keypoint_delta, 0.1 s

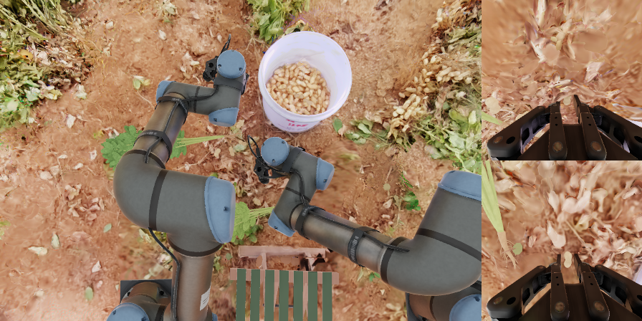R 203 1264 130, 33 94 -11, -16 17 97, 26. L -3 1245 396, 3 100 3, 58 -4 81, 26. Camera 1304, 1 99 14, 100 -1 0

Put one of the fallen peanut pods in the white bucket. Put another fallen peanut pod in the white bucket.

R500500500499501504501499496 L500500500497500497503500504
